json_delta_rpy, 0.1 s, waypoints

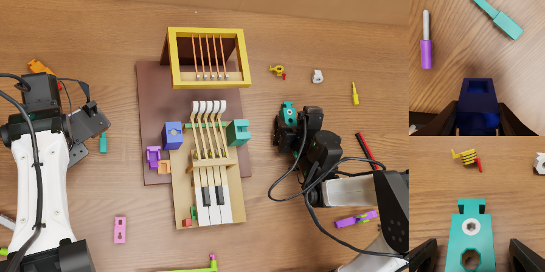R 425 -240 20, 86 1 -51, 1 -100 0, 66. L 336 310 84, 15 -2 -99, -78 -62 -10, 35. Camera 140 206 860, 27 -23 -93, -6 -97 23

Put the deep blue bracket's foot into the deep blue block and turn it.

{"right": {"position": {"x": -30.0, "y": 2.0, "z": 25.3}, "rotation": {"roll": 0.2, "pitch": 0.1, "yaw": -0.2}, "grip": 0.71}, "left": {"position": {"x": 59.9, "y": -34.1, "z": 38.3}, "rotation": {"roll": -10.9, "pitch": -12.7, "yaw": 9.2}, "grip": 0.00}}
